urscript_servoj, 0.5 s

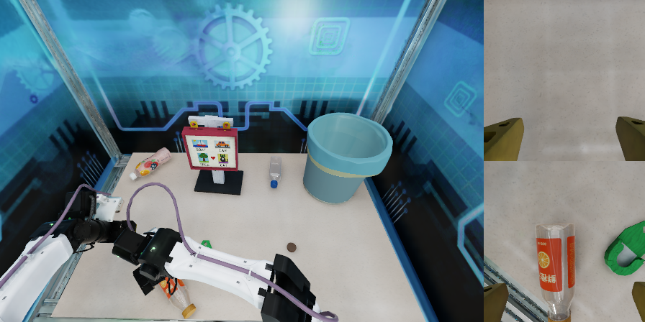R joints 71 127 120 -66 10 27, 187 159 140, 26 22 -94, 68 -73 1, 92. L joints 10 71 50 -39 5 8, 298 343 133, 49 0 -87, 0 -100 0, 70. Camera -42 -63 807, 69 3 -72, 2 -100 -1
servoj([1.2453, 2.2164, 2.0920, -1.1464, 0.1830, 0.4715]) # right
rq_move(3) # right
servoj([0.1809, 1.2399, 0.8652, -0.6834, 0.0943, 0.1461]) # left
rq_move(63) # left

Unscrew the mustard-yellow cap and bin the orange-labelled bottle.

servoj([1.2641, 2.3059, 2.1443, -1.2000, 0.1307, 0.4805]) # right
rq_move(0) # right
rq_move(66) # left
